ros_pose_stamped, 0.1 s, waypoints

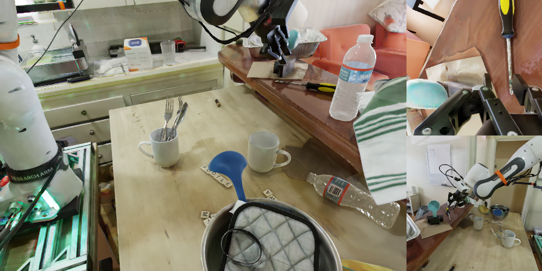R 734 47 255, 60 -1 -80, -70 -49 -52, 33. Camera 254 -590 496, 25 78 -57, 94 -33 -5
pose: {position: {x: 0.7337, y: 0.0471, z: 0.2550}, orientation: {x: -0.817, y: 0.482, z: -0.277, w: 0.156}}
gripper: {position: 0.0329}

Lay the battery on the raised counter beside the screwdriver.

pose: {position: {x: 0.7113, y: 0.0668, z: 0.2636}, orientation: {x: -0.761, y: 0.575, z: -0.258, w: 0.156}}
gripper: {position: 0.0675}
